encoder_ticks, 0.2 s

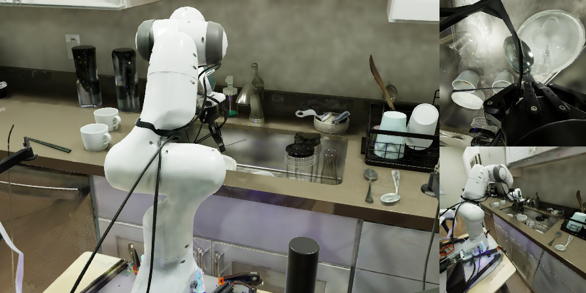R joints 12 32 2 -99 -28 123 101, 646 79 -43, 2 -38 -92, 93 35 -13, 5. Camera -741 -364 604, 87 28 -40, 31 -95 0
2183,2411,2075,926,1724,3448,3193,5

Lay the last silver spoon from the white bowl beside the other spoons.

2151,2277,2096,765,1730,3517,3110,0
